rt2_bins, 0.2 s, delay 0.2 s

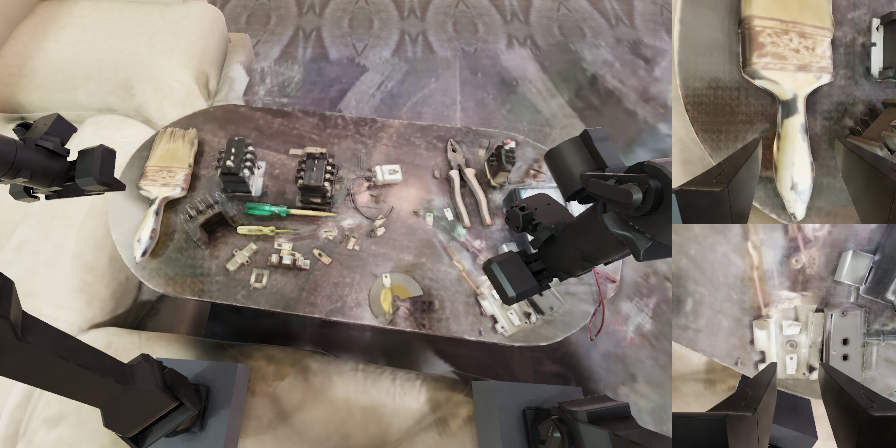R 214 -237 108, -1 -1 -100, 41 -91 0, 25. L 326 455 111, 27 -29 -92, 2 -95 31, 45. Camera 51 45 590, 43 3 -90, 6 -100 0

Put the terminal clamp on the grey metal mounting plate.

1 128 128 128 128 128 128 180 128 128 128 128 128 128 123
